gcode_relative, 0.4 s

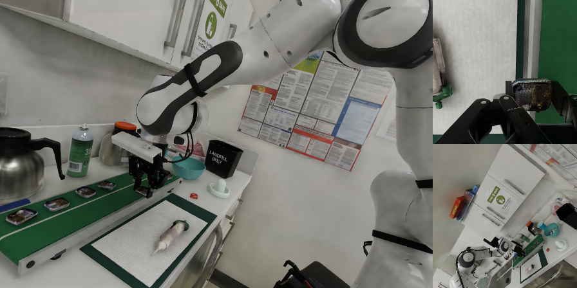R 565 242 87, 1 0 -100, 90 43 1, 46. Camera 35 532 432, 69 -69 -23, -63 -72 29

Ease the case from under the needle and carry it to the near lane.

G91 G1 X39.3 Y-19.4 Z-12.5 A-0.1 B0.2 C0.0 S5.8
